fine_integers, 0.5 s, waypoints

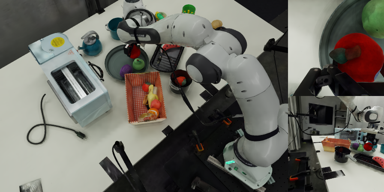R 757 17 63, 1 7 -100, -36 93 6, 67. Camera 113 469 1059, 35 -29 -89, -65 -76 -1
75654,1668,6263,-5734,30642,1061,6738

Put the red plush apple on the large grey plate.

76366,1793,5024,-5585,30430,933,2789
